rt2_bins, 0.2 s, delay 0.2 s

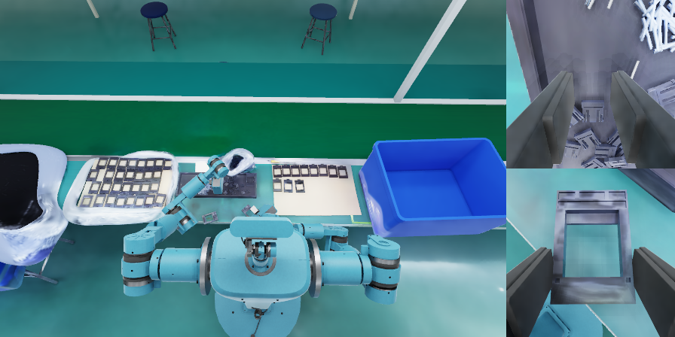R 350 34 45, 40 41 -82, 71 -71 0, 51. L 514 223 25, 0 0 -100, 100 1 0, 24. Camera -166 12 1403, 51 2 -86, 2 -100 -1

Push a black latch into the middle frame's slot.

0 128 128 128 128 128 128 113 128 127 127 128 128 128 170
